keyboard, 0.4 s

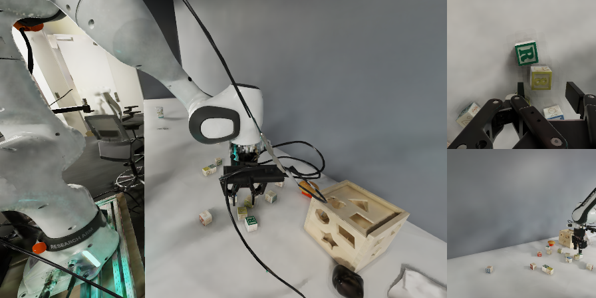R 48 377 375, 0 100 -1, -100 0 -2, 55. Camera 450, -2 45 89, 100 4 0

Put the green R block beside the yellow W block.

> d9 f4 s15 q4
